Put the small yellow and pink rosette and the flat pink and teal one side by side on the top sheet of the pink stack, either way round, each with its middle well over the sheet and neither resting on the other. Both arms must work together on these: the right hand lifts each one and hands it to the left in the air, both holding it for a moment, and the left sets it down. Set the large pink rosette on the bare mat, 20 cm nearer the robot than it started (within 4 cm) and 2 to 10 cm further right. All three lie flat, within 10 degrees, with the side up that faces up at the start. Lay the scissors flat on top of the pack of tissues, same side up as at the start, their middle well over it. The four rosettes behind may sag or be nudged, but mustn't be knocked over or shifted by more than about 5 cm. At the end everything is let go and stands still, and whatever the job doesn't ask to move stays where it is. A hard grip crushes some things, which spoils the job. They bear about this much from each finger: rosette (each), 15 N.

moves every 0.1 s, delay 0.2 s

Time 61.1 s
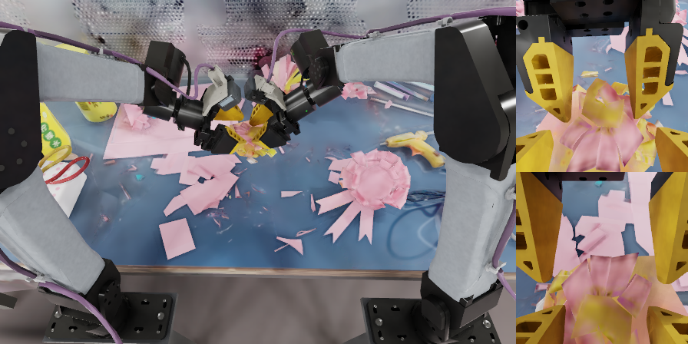C554 R496611359422561491489501599048 L493607360586550508507503400063

L497510500500498502495
L497508500500498502495
L498505501501499501495
L498503501500499501495
L499502500500500501495
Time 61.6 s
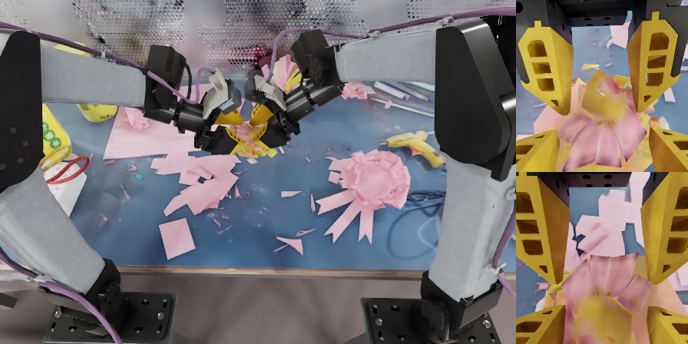C554 R496611359422562491489501599048 L493609360585551509509504400055

L499502499499500500495
L499502499499500500495
L499501499499500500495
L499501499499500500495
hold
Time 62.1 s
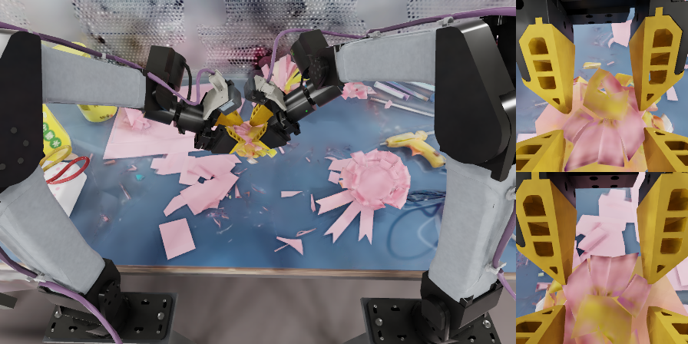C554 R496611359422562491489501599048 L492609360585551510509504400048

hold
L500501499500500500508
hold
hold
hold
